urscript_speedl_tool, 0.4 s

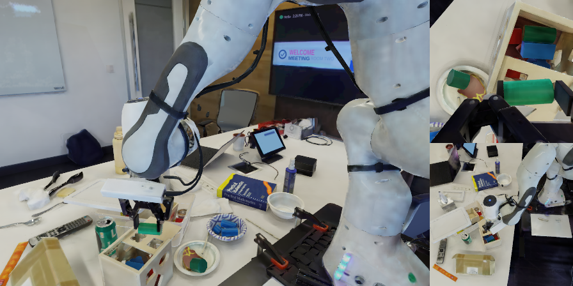R -168 446 555, -2 100 -1, -99 -2 12, 60. Camera 651, 1 34 94, 100 -3 0

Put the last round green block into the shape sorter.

speedl(in_tool([0.024, 0.033, 0.002, 0.00, 0.00, 0.34]), a=5)
rq_move(196)
